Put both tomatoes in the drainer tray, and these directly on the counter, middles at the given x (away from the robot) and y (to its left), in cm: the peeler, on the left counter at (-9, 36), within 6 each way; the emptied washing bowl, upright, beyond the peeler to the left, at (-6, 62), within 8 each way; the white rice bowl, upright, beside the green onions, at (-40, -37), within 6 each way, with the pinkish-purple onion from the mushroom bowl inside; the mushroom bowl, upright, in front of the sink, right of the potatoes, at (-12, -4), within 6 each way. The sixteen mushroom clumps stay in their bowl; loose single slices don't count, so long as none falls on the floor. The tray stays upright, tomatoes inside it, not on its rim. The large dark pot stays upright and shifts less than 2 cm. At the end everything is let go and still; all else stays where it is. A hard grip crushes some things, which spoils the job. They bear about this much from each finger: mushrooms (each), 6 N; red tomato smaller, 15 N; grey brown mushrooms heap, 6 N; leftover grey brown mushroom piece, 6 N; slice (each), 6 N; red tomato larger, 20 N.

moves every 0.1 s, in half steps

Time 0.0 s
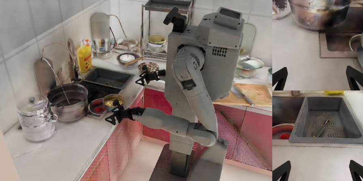C534 R503792716414539534536499593090e646779651 L454790602414537537540500592089e603779546

R466494516484504504500 L496480480497500499500
R427480538470508512500 L493458462497502499500
R400470552467508514500 L484440444497504499500
R394464552468504511500e368540537 L477436438497504497500
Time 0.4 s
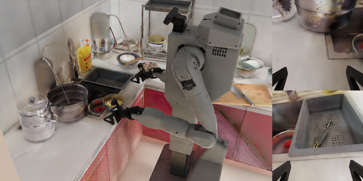C534 R492791721414542529539517591090e632783652 L452784594416540537541502591089e600779541

R393476550470502506500e373532554 L476446441498506494500
R390484558475502502500e370526562 L475450445498508494500
R386496564481504495491e364518564 L474458442496508495488
R380504560483504490491e359510566 L473464440495508493488
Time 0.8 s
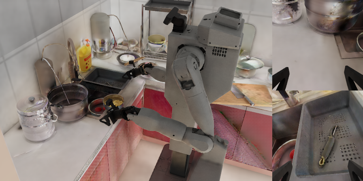C534 R475792728415547523540531586083e612788660 L448777582420546539545502589080e592778531

R382524555488508481489e362502563 L472468438495510493480
R384540554493510477494e364494558 L471468439495510493487e446480416
R395556545497514471493e374490545 L467472436495510493479e446472410
R409566535501516470500e384484532 L468476433495512493487
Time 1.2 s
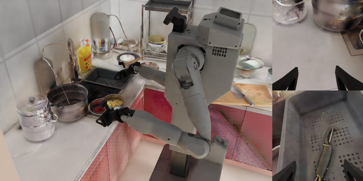C534 R458802737426562527551526582071e592787668 L443771569426551543551502586052e583775517

R433560525504514472500e410484522 L467478429495512493482
R456546518504512477500 L468482431495510493489
R474530511502510484500 L467486436495510493494
R481526506502508488500e473492513 L469488435497510493500e459444415
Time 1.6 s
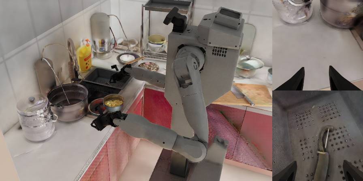C534 R450812740439572533561516578070e579785671 L436768556431556547557501582037e574768504

R486520503501508493500e488496522 L477492449500508494500e469446424
R490514506502506495500 L484496461498508496500e480452439
R498504516503504497500 L490498480
R496494512 L498498496
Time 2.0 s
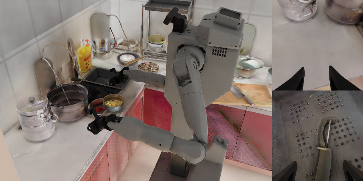C534 R450818738443575534563513576070e578785672 L433767548434559547559502580037e570761494

R495488509 L502498506
R496488506 L502496506
R494488507 L502496506
R495492504 L502496504
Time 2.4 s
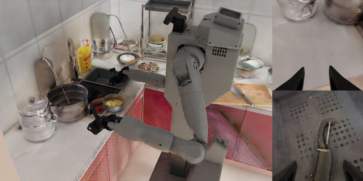C534 R449818739443575534563513576070e578784673 L433768549435558548560501580037e570761494

R497494503
hold
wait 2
R501514508497502499500
R500528515497504497500
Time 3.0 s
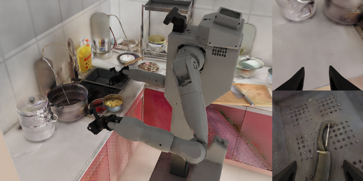C534 R449818740443575535564513576070e578784674 L433768549435558549560501580037e570761494

R493534516
R491542506e502498532
R492534501e508498536
R499528507
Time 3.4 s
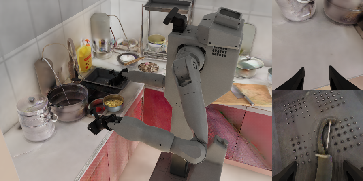C534 R448824741444575534564514575070e577784678 L433768549435558549560501580037e570761494

R501514513500502500460
R497506503498500501460
R497502499500500500460
R499502498500500500465e505500511
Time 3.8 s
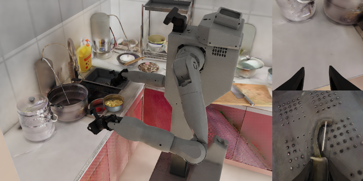C534 R448825743444575535565514575025e577784679 L433768549435558549560501580037e570761494

R499502498498500501475e505500511
R501502502500500500476
R500502500499500498476
hold
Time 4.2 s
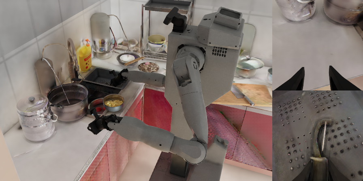C534 R447825743444575535565514575025e578784680 L433768549435558549560501580037e570761494

hold
R501478508
R501456519501502502490
R499434518502498504490
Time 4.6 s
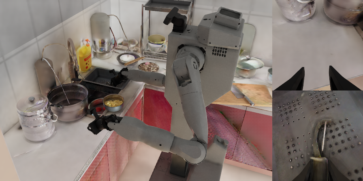C534 R448822744445576534565514575025e577783681 L433768549435558549560501580037e570761494

R494416517502496506490
R487402495503488507490e513496542
R482392477504482509490e519494551
R483396447505476511490
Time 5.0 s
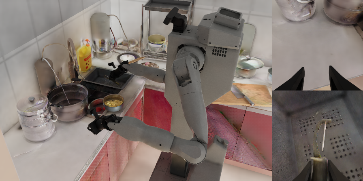C534 R446804741438573530557515580025e580783686 L433768549435558549560501580037e570761494

R487404425503476512490
R488420391498476512490
R486434365497474510490e520504502
R492450359497476508490e523504504
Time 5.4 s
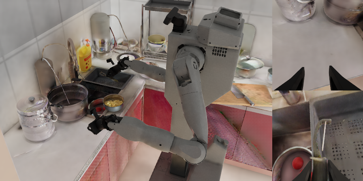C534 R442788719428567518541520589025e582783686 L433768549435558549560501580037e570761494

R497454365499476507490
R507456385500482504490
R507460374499480503490
R508466356496474502490e509496522
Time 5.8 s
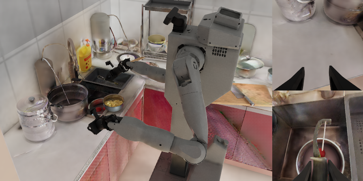C534 R443780693425566507528521594025e584784686 L433768549435558549560501580037e570761494

R512470359498474501490e505494528
R517474372500474500490
R514468382503476501490
R514476369500474500490e479490522
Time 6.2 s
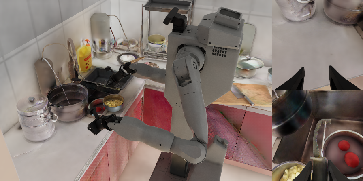C534 R446776665426566493511522597025e584783688 L433768549435558549560501580037e570761494

R515484356498472496490e470488521
R509490363500474496490
R500492368501476497490
R488502365501480497490e441490477
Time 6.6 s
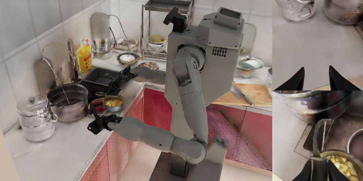C534 R449776638430569480494521597025e578782688 L433768549435558549560501580037e570761494

R480512355500482496490e430486470
R463526368502486495490
R449530380502492495490
R441540392502496495490
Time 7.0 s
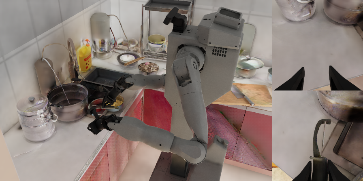C534 R442784613435572476487520597025e565779680 L433768549435558549560501580037e570761494

R442546396500498496490e425472453
R449558413500500496490e433472469
R450562436503500497490
R463556472
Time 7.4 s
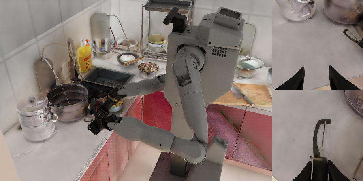C534 R433796596437574476487520597025e554775672 L433768549435558549560501580037e570761494

R483554490
R496538500
R499526498e490492517
R500512500499502498522e486490519
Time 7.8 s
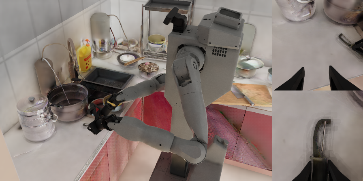C534 R432804595438575477487519597026e552774672 L433768549435558549560501580037e570761494

R495502504500502500522
R492496507501502502520
R497498503
hold
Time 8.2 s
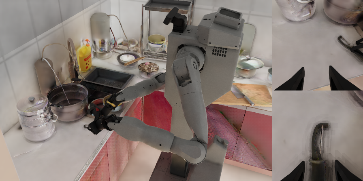C534 R431803595438575477488519597046e551774674 L433768549435558549560501580037e570761494

hold
R516490513
R532478526499500498500
R527462551
R518460570502502499500
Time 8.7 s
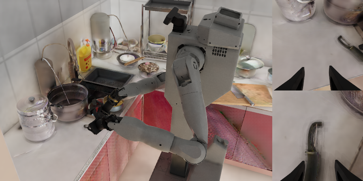C534 R435797601438575477487520597046e554774679 L433768549435558549560501580037e570761494

R492454603
R473448623502500504500e491472594
R463458638e486462609
R457464654505504502500
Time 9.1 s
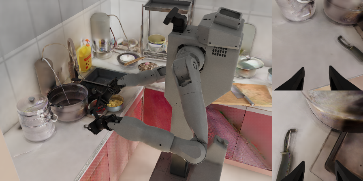C534 R431789624437574478488519597046e554770695 L433768549435558549560501580037e570761494

R467484656506506498505
R479498640500504496505e504456600
R484516636500506494511e505454597
R485526638501508491508
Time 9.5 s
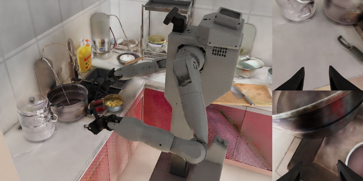C534 R427789649439576479491520598055e554763711 L433768549435558549560501580037e570761494

R480540646503514486512
R479548634499514481508
R486572607498512479513e485460543
R492592587500510478509e478460535
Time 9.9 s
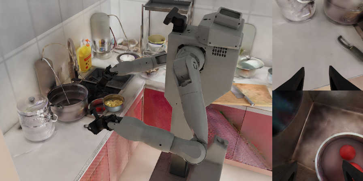C534 R424802674448584484503521598071e554758720 L433768549435558549560501580037e570761494

R499608578506510478509
R500612580509514479505
R510612552508512482500
R516608524506508483500e480498482
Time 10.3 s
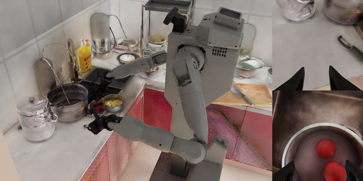C534 R425823690459591494514514598077e551755720 L433768549435558549560501580037e570761494

R514584514505506487500e480494489
R507558512503504492500
R495528519503504497500
R495522515
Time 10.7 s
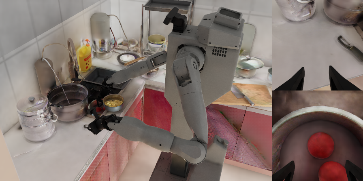C534 R427835691464593496517511598077e549755717 L433768549435558549560501580037e570761494

R499520509501502497500
R505522507e487486505
R503512497e490486506
R496498500
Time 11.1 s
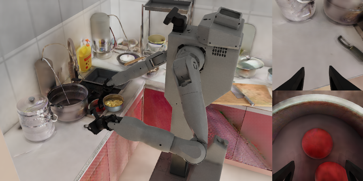C534 R429840692466594497518510598077e548754718 L433768549435558549560501580037e570761494

R491490504
R494494500
hold
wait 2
R492512490502500499500
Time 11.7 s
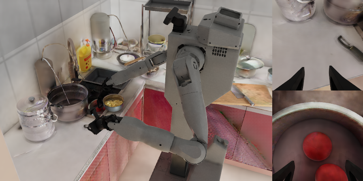C534 R428839693466594497518510598077e547754717 L433768549435558549560501580037e570761494

R484524483504498498500
R479538485
R478544477
R480542489
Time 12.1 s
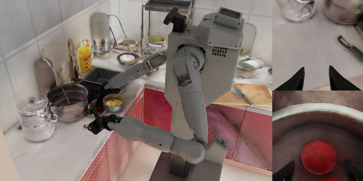C534 R425847691466594498517509598077e542754711 L433768549435558549560501580037e570761494

R482538499
R487528505502502499495e473490476
R490518508502502499495e479488485
R491504506500500500495
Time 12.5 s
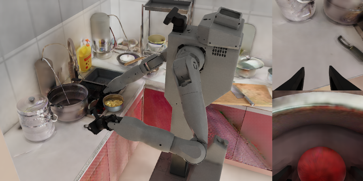C534 R423853690467594498517508598072e538754706 L433768549435558549560501580037e570761494

R491496506501500502495
R494494502501500502495
R498498501500500500495
R500500500500500500495
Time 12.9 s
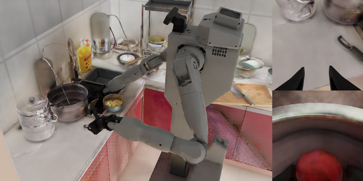C534 R422853691466594498517508598065e537753706 L433768549435558549560501580037e570761494

R499498498500500500495
R500498500500500500495
hold
hold
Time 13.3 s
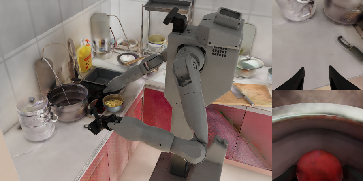C534 R422853691466594498517508598060e537753706 L433768549435558549560501580037e570761494

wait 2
R500502500500500500495
R498502501500500500495
R497502499500500500495
R498500501500500500508
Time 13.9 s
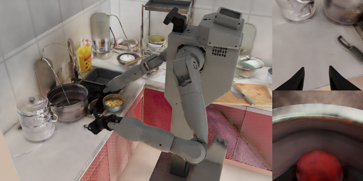C534 R422853691466594498518508598060e537753706 L433768549435558549560501580037e570761494

hold
hold
R499480509
R500458517500502500500
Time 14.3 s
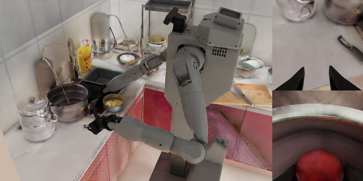C534 R423852691467594499517508598060e538753707 L433768549435558549560501580037e570761494

R501434519
R499420529500500504500
R504404531499496507500
R508394529497494510500
